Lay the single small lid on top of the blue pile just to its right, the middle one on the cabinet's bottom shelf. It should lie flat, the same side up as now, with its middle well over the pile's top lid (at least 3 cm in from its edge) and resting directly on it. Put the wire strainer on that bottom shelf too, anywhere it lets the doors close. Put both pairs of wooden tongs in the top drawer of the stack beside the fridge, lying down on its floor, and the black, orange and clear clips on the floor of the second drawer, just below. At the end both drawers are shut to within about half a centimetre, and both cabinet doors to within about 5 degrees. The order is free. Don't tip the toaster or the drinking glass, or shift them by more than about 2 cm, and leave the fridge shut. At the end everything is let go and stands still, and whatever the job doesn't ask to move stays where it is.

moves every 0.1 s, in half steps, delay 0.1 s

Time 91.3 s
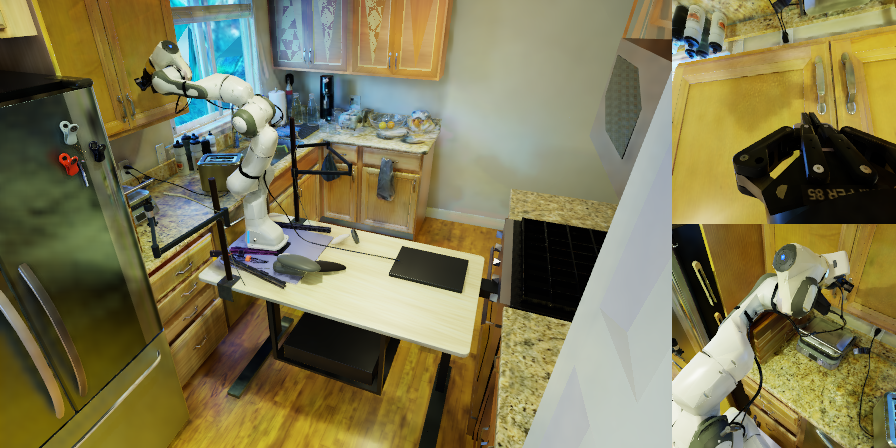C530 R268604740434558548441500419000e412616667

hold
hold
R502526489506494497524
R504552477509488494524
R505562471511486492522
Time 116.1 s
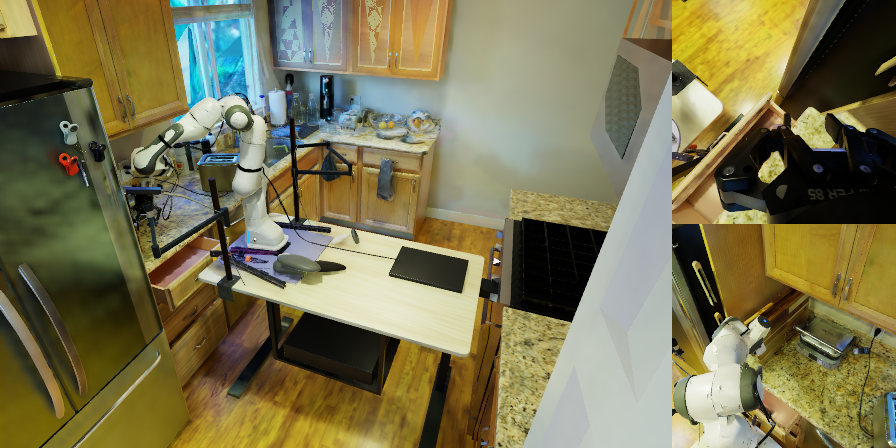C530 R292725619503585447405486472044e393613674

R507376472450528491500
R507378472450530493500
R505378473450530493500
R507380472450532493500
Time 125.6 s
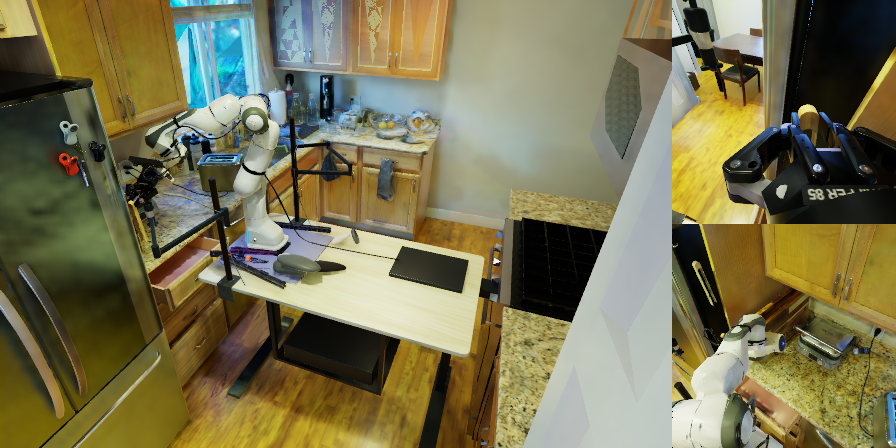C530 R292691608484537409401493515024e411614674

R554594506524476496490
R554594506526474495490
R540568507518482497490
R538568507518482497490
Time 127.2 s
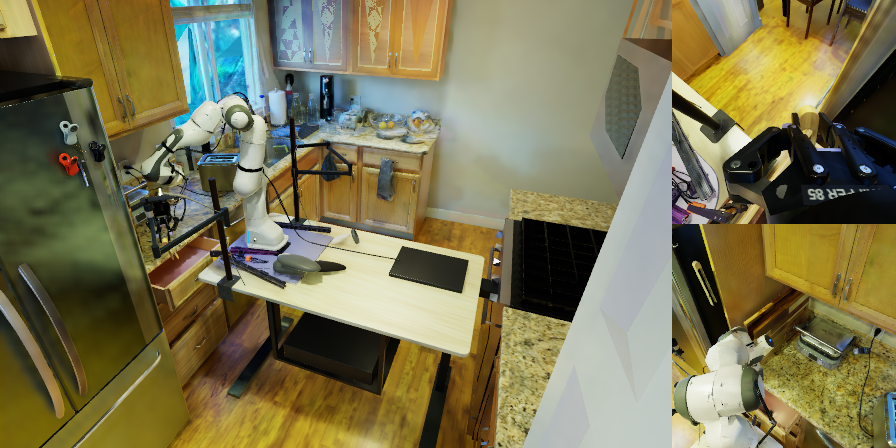C530 R316736611523571434404505472024e391613675

R518582507523480502490
R518588507527478501490
R513596506529478501490
R507600507531478503490
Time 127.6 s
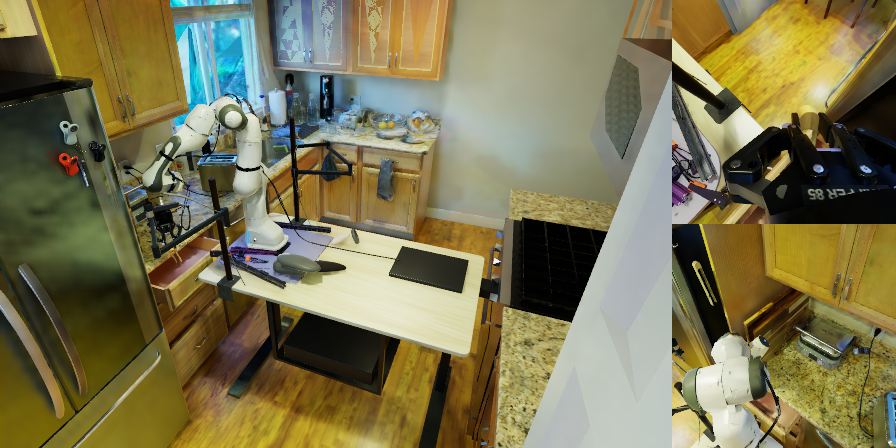C530 R319746613529577443407508464024e384614675

R503592506529480503490
R493592507530480507490
R484594511532480508490
R481580509528484509490
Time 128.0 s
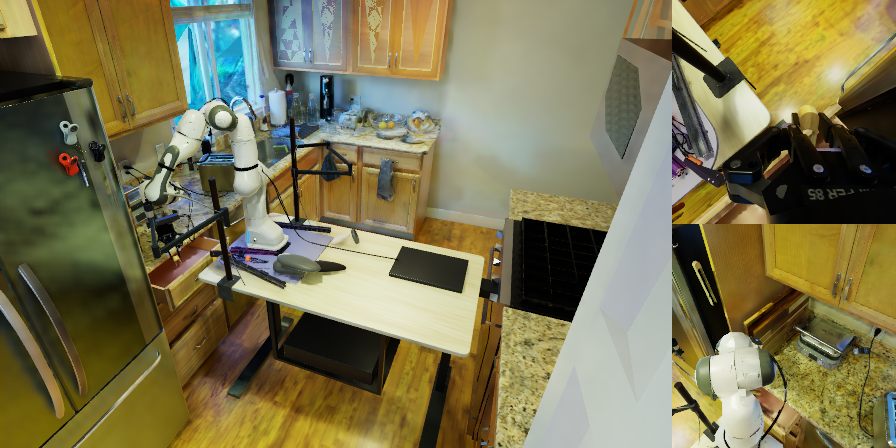C530 R320761616533586461413513453024e371618676

R474582511526482511490
R468586516527480515490
R470572516523482514490
R470578516524478518490
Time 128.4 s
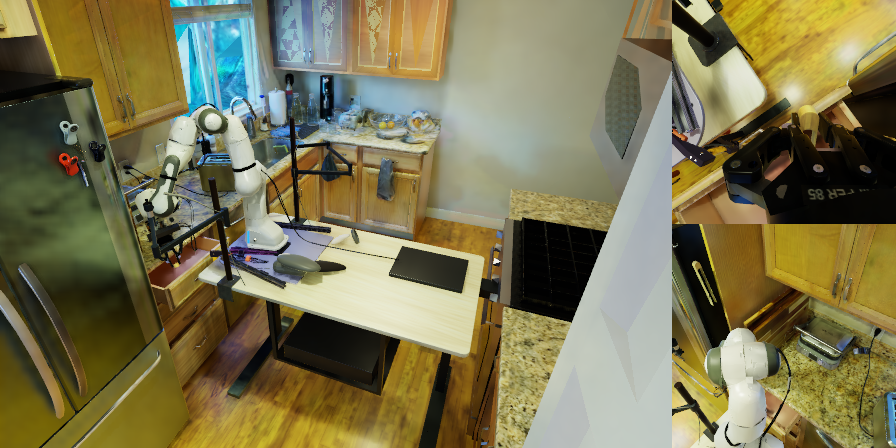C530 R317773618531592477418514445024e360622675

R469580518522474522490
R474562515518480519490
R476564514516476521490
R473568517516472523490
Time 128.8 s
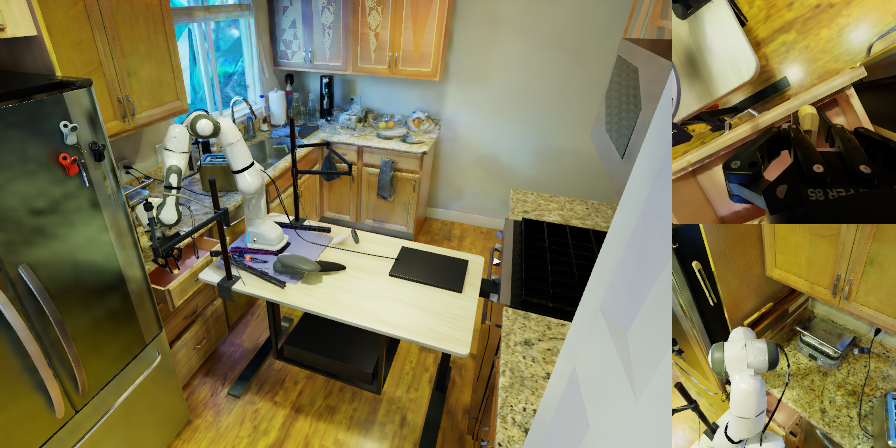C530 R313783622525596490424513436024e352628672

R469572522516464530490
R471574519514460532490
R473574517510458533490
R475570517508458533490
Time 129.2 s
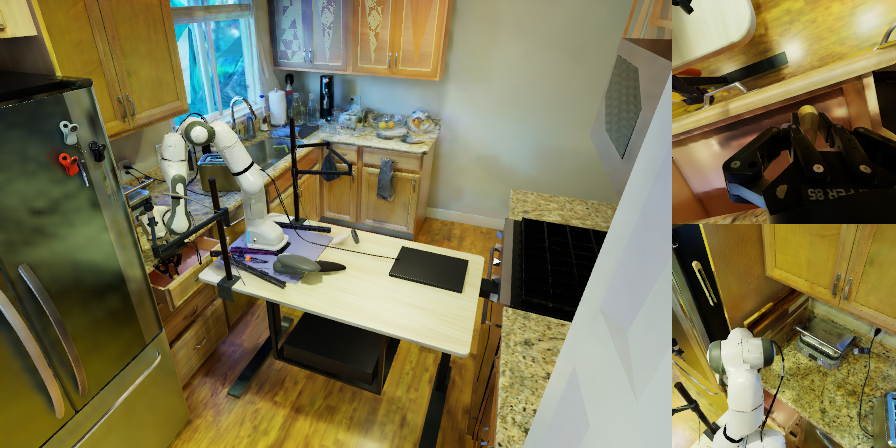C530 R308793625512599500436508424024e348633666

R477566516506458531490
R480558516505460530490
R488542510504470524490
R491534506503478518490
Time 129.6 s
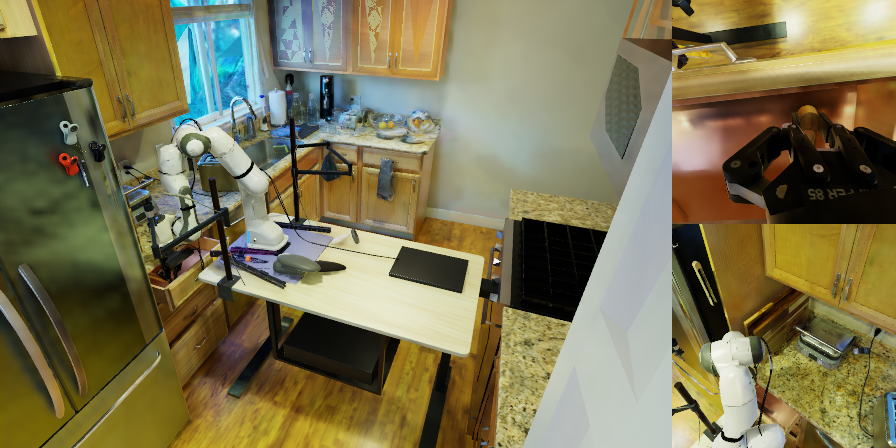C530 R304804629497600505453503412024e345639655

R492526501503484516490
R490522500501488514490
R490516500500492512490
R491516497499494508490
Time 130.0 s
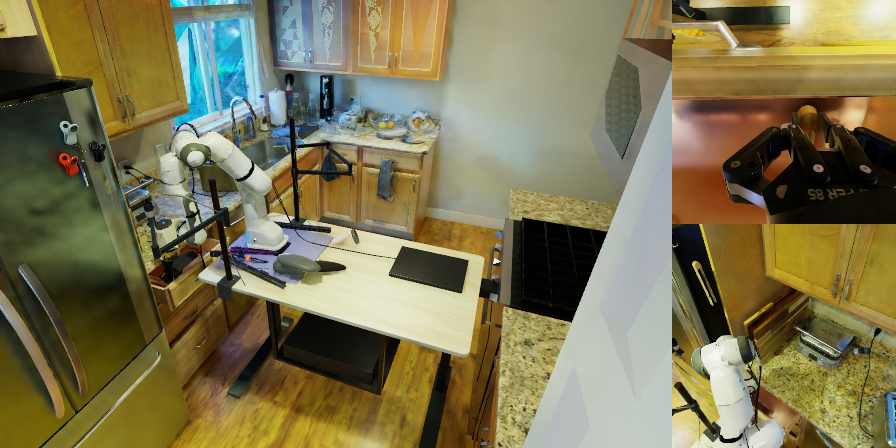C530 R303809630490599506460502408024e346644646

R491514496499496508490
R489512496499498506490
R489512496499498506490
R491512494499498506490
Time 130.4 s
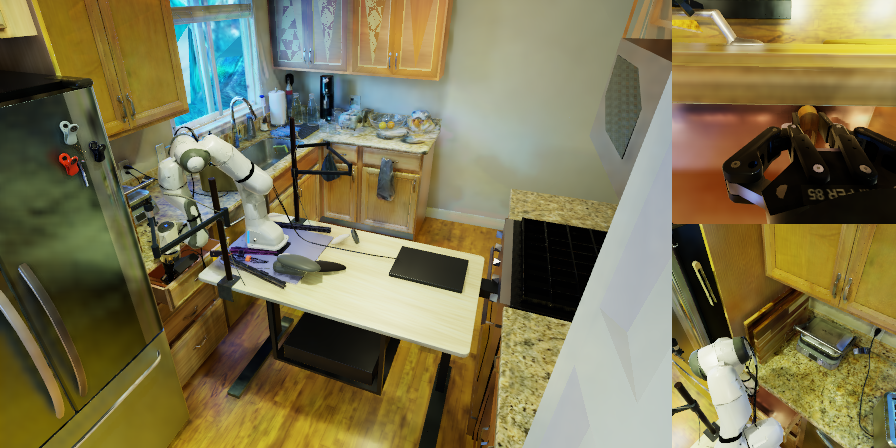C530 R303812631489599506462502408024e346647642

R493508493499498506490
R495504493499500506490
R497500494
R497500494
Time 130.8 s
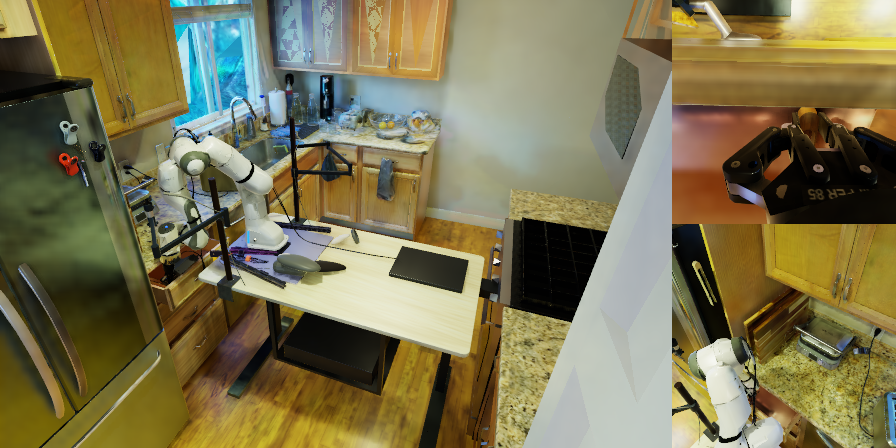C530 R302813630487599507463501407024e346649641

R499500494
R499500494499500504515
R499500496498500502515
R501500496500500502515
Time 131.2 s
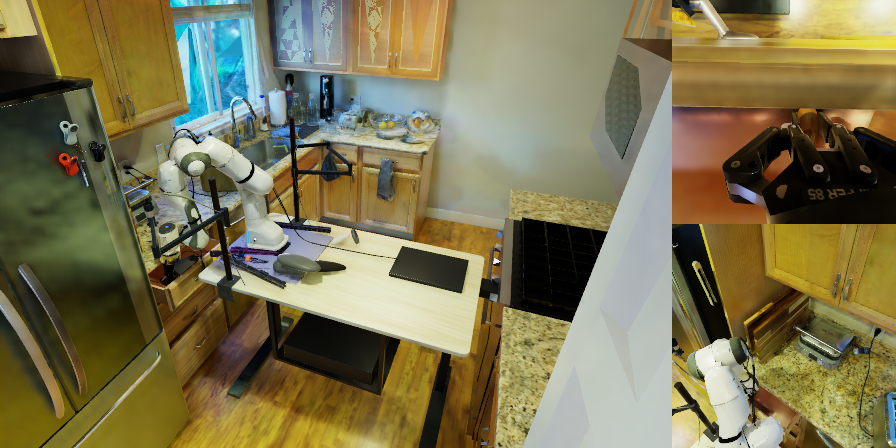C530 R302813630486599506463501407027e346649640

R500500498500500500510
R496496499
R496494499
R498494500
